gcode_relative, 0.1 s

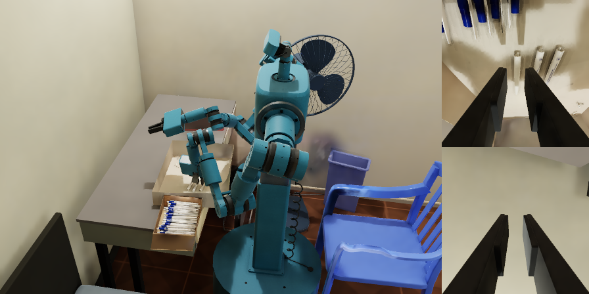R 571 -98 258, 93 16 -33, -20 98 -7, 14. L 331 12 69, -5 -29 -96, 99 -16 -1, 17. Camera 36 1492 1290, 11 -82 -56, -99 -13 0

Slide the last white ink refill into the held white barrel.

T1 G91 G1 X0.0 Y0.0 Z0.0 A0.0 B0.0 C0.0 S13.6
T2 G91 G1 X2.1 Y10.9 Z14.3
